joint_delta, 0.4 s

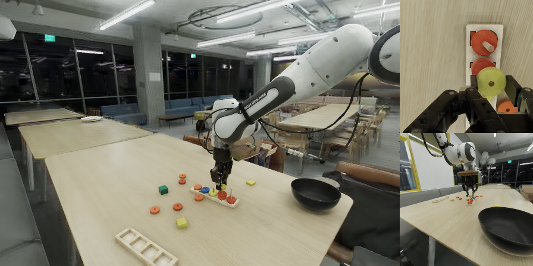R joints -3 21 4 -107 -1 130 -8, 635 6 69, 0 0 -100, -15 99 1, 37. Camera 198 565 471, 68 -69 -25, -71 -70 -1

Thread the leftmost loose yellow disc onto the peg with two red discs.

R501503498498496506500464
